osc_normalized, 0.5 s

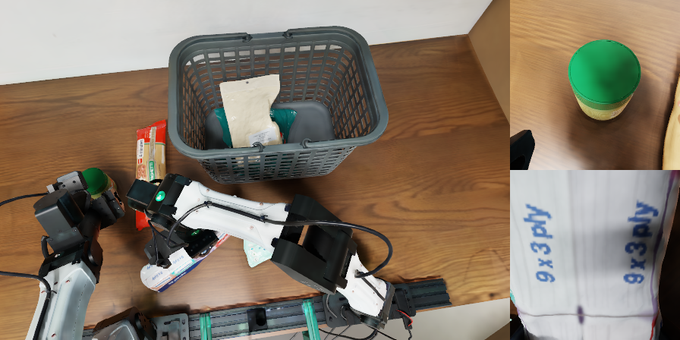R 181 116 77, -12 4 -99, 84 53 -8, 59. L 301 345 108, 72 22 -66, 30 -96 0, 97. Camera 21 -1 830, 39 -5 -92, -13 -99 0

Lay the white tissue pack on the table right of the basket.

[-0.001, 0.006, 0.005, 0.004, 0.003, -0.003, 0.65, 0.000, 0.000, 0.000, 0.000, 0.000, 0.000, -0.79]
